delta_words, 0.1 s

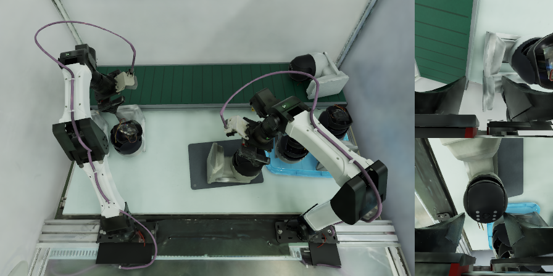R 142 772 400, -38 92 3, 14 2 99, 84. L -367 765 614, 30 93 23, 23 16 -96, 77. Camera 951, -2 86 51, 100 2 0

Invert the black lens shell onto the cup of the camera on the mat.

R right 2 away 1 tipright 1 open 3 L right 0 tipaway 0 close 1
